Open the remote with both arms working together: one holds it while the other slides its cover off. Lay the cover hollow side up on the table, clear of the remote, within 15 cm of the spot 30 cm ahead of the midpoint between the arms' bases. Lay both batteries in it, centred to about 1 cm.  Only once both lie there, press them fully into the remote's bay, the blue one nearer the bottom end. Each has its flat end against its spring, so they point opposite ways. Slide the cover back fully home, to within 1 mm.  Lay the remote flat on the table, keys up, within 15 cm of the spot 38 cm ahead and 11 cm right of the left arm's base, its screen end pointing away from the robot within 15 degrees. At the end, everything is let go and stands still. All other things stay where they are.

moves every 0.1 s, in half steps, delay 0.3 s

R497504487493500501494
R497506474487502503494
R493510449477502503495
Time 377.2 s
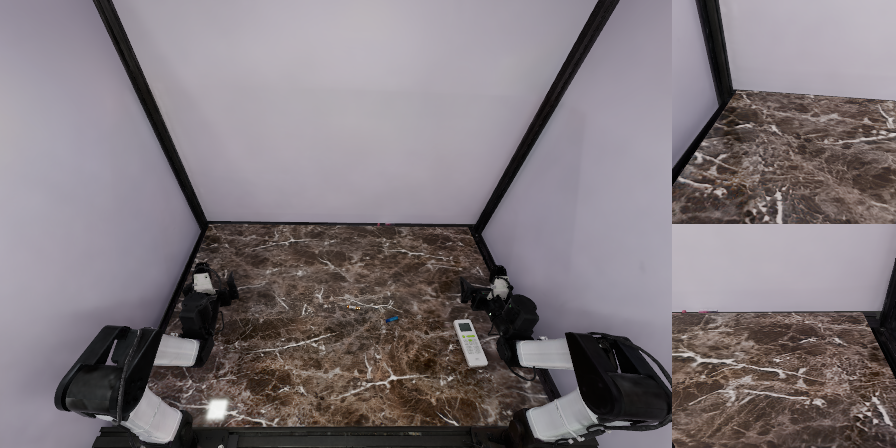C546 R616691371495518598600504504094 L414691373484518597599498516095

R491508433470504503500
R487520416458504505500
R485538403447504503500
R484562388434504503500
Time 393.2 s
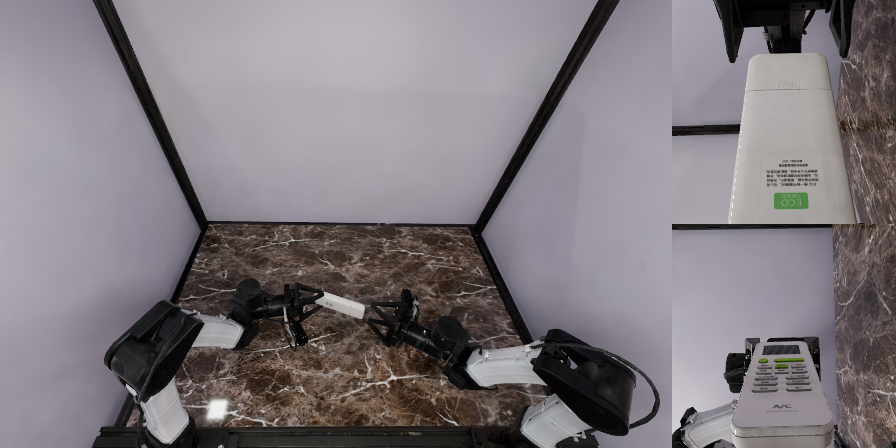C546 R528677335413502549502600498088 L499677345599499517501600501055

hold
hold
hold
R499504498
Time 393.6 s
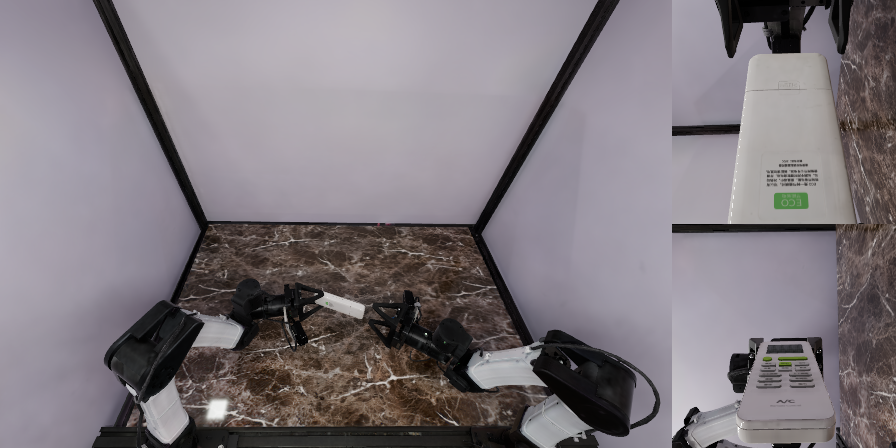C546 R528677334413501550500600499088 L499677345599499517501600501055

R499504498
R499504498
R500504500
R500504500
R500504500
R480504500
R464504500502500499500
R453504501
R460502511
R464494518
R469492519506504501500
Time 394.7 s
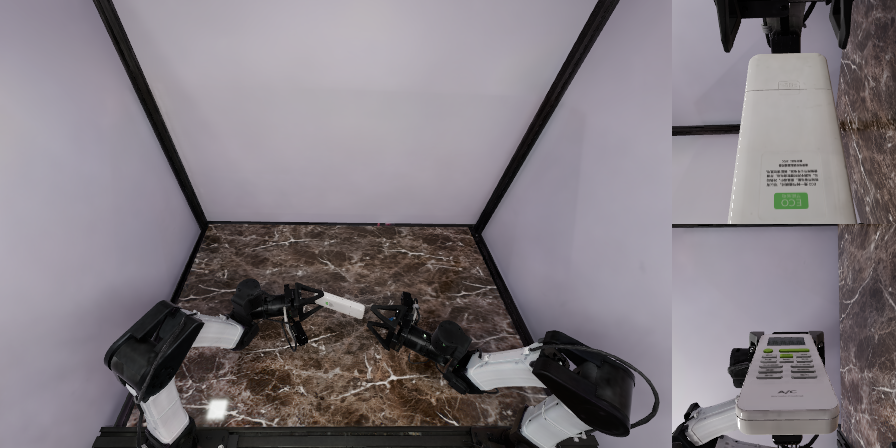C546 R526677332413501548500600499088 L499677345599499517501600501055

R467494516
R468498515
R471496515
R471494515
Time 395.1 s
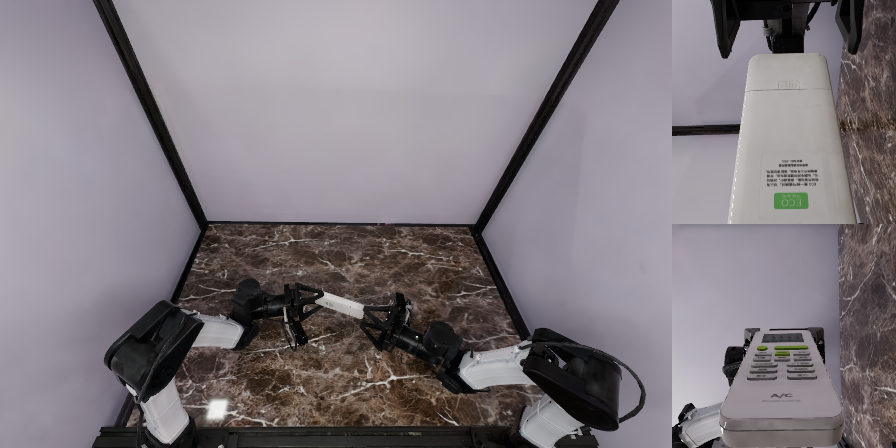C546 R522677332413501548500600499088 L499677345599499517501600501055

R471494515
R473498514
R480500513
R485504514
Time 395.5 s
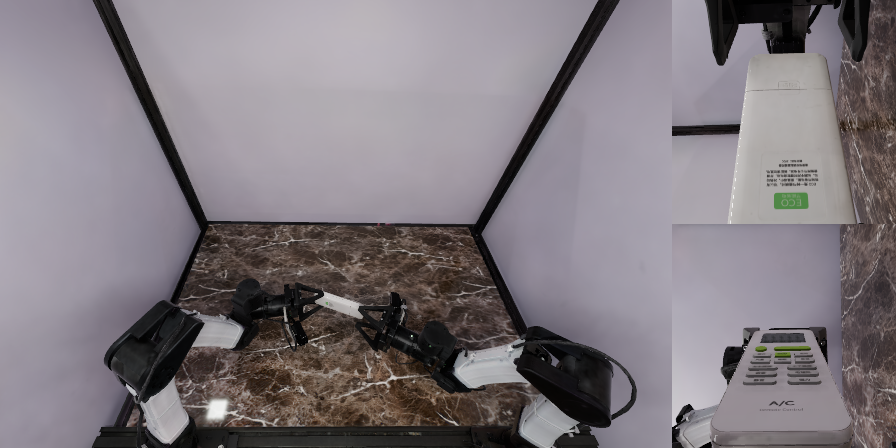C546 R519677332413500548500600499088 L499677345599499517501600501055

R487502513
R487502513
R487502513
R489504511
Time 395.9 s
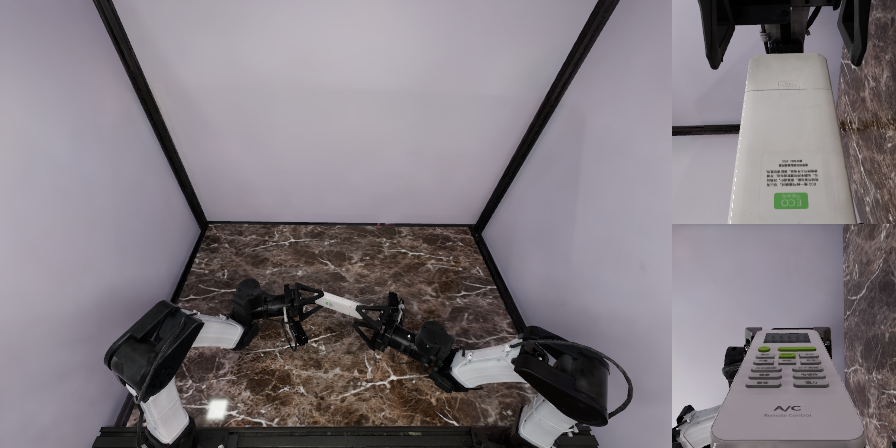C546 R518677332413500549499600499088 L499677345599499517501600501055

R495504507
R497504502
hold
hold
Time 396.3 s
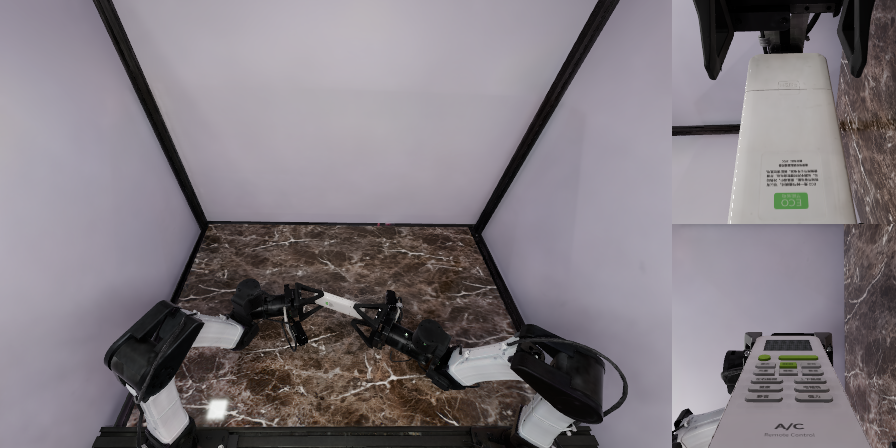C546 R516677334413500549500600500088 L499677345599499517501600501055

hold
R500498500500500500460
R500500500500500500460
R500500500500500500471
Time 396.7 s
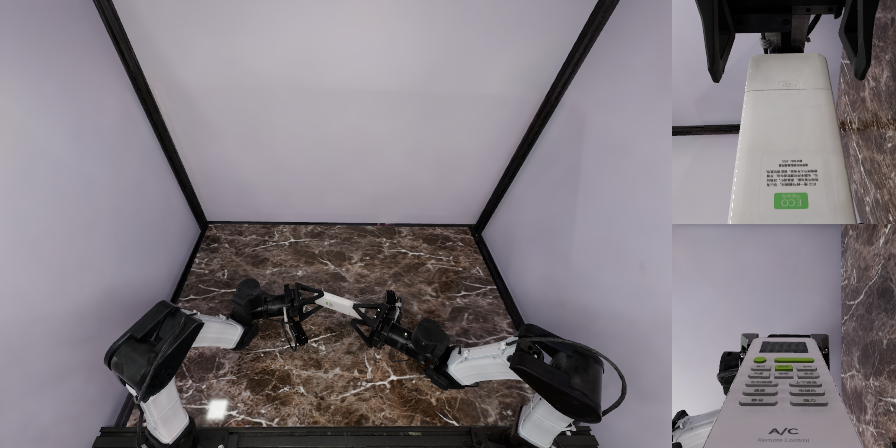C546 R516677334413500549501600501088 L499677345599499517501600501055

R500498500500500500492
R502498499500500500492 L497500500
R503498498500500500492 L496500501
R509498495 L490500503
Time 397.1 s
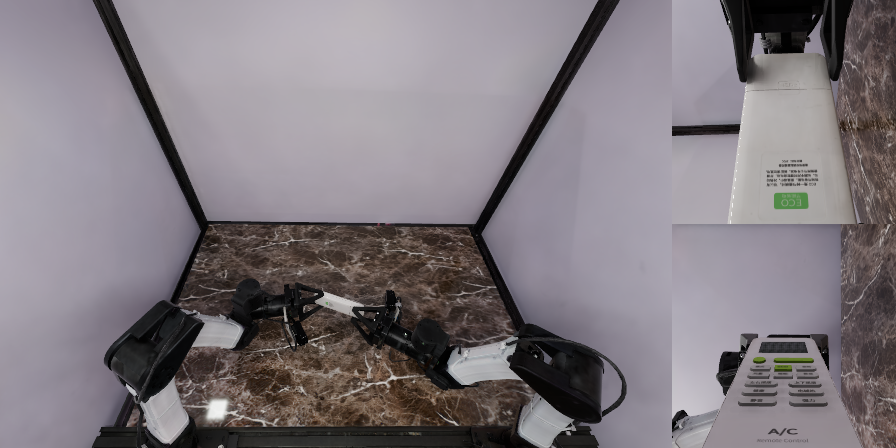C546 R516677334413501549501600501054 L499677345599499517501600501055

R515498493 L485500504
R524498492 L478500507
R531498488 L470500511
R540498484 L464500513
R548496483 L466496509
R540504479513500490490 L471502495490504503490
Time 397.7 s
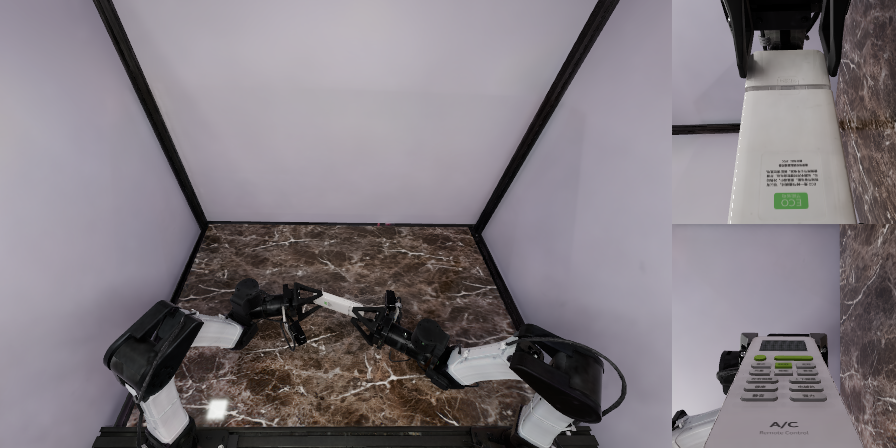C546 R516678334413501549501600500054 L497678346598499518501600501055

R530514479524502479490 L475508484481504508490
R520534474545502457490 L468522469461502512490
R517554466559504436490 L462536464445500518490
R514576453576500415490 L450556458424496524490
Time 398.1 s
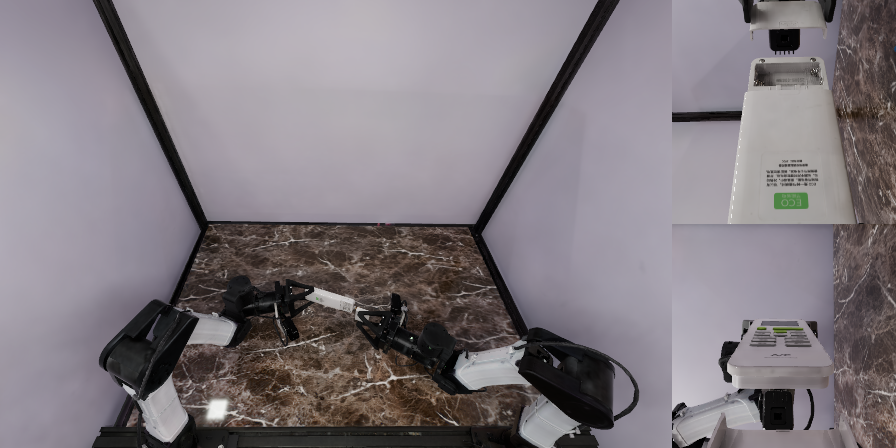C546 R520679331413503550504600502053 L492678349598500520500600499055

R515586450588498401490 L441570454410492527490
R521594456596494392490 L437582445397490527490
R525600460599490387490 L435592439389488526490
R527602466595486390490 L433598433380486525490
